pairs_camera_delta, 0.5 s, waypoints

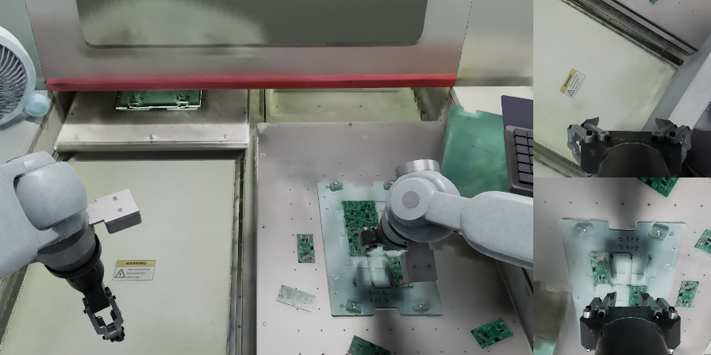R 208 137 877, -2 33 94, -100 3 -3, 41. L -244 213 709, 0 65 76, 51 65 -56, 100. Camera 857, 0 -65 -76

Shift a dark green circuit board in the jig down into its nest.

R: position x=+54 y=+27 z=-22 rotation rx=-5.8 ry=-2.2 rz=-3.5 grip=+5 | L: position x=+0 y=+0 z=+0 grip=+1
